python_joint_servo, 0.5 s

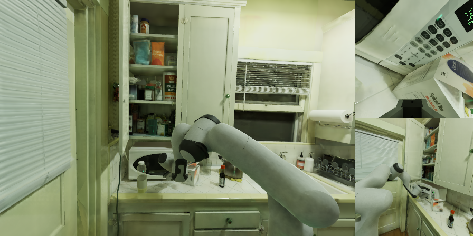R joints 50 58 -47 -99 -34 155 97, 712 52 126, 46 -66 -60, -14 -72 68, 0. Camera -246 510 600, 91 -40 -6, -40 -92 4
arm.servo_j([0.877, 1.015, -0.824, -1.733, -0.596, 2.705, 1.689])
arm.gripper.move(0.000)

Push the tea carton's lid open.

arm.servo_j([0.833, 1.103, -0.797, -1.594, -0.593, 2.653, 1.670])
